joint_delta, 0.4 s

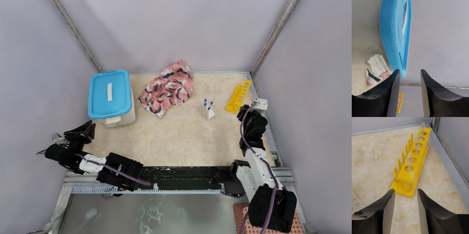R joints -11 47 16 25 2 1, 312 -371 185, 97 -22 -11, -23 -97 -2, 30. L joints 74 47 14 24 71 -81, 216 423 215, 100 5 -7, 7 -1 100, 28. Camera -108 -23 859, 48 3 -87, 0 -100 -3

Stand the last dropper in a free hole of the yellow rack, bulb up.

done
